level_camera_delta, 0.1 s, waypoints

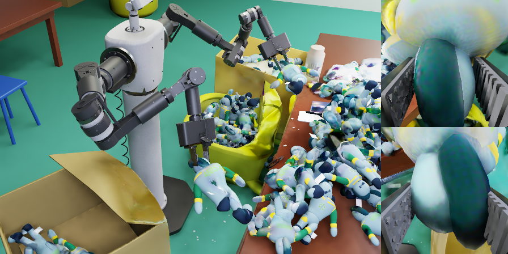R 35 850 1038, 13 86 -49, -74 -25 -63, 45. L 446 812 1705, 45 77 -46, -87 25 -43, 43. Camera 1767, 0 56 83, 100 0 0

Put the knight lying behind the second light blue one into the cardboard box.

R373530433502540507455 L501501500500500500457
